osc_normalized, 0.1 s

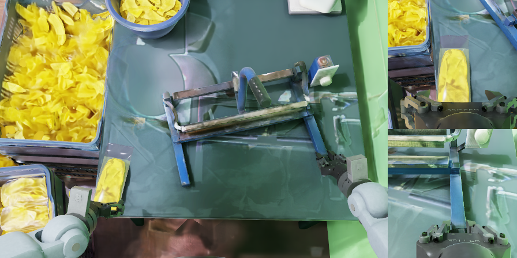R 457 -385 22, 63 13 -76, 20 -98 0, 29. L 321 263 94, 44 -8 -89, -19 -98 0, 102. Camera 115 14 1306, 32 -1 -95, -2 -100 0

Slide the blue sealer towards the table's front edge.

[-0.034, 0.018, 0.003, -0.001, -0.005, -0.016, 1.00, 0.000, 0.000, 0.000, 0.000, 0.000, 0.000, -1.00]
